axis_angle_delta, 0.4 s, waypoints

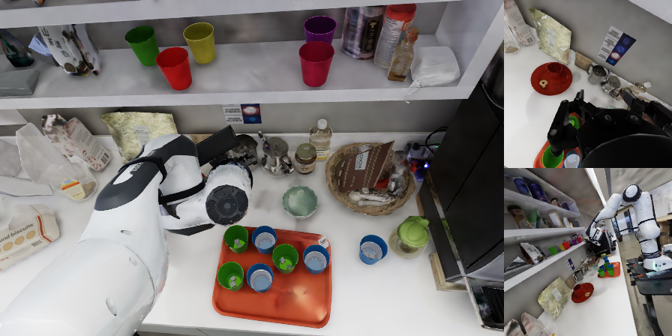R 619 -39 342, 71 16 -68, 43 -87 24, 88. Camera 138 -199 1029, 56 12 -82, 7 -99 -11

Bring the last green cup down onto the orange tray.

position: 4.9 16.6 12.6; rotation: 0.58 -0.68 -0.46 17.0; gripper: 8.8
